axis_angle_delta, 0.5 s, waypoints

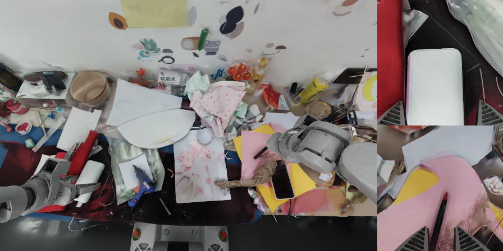R 657 -349 93, 28 -19 -94, -57 -82 0, 29. L 516 351 31, 25 -7 -97, -26 -97 0, 85. Camera 459 -28 743, 39 0 -92, 3 -100 1

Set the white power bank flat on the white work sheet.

right gripper: 3.1
left position: 0.0 0.3 -0.8; rotation: 0.98 0.11 -0.13 0.4; gripper: 8.6
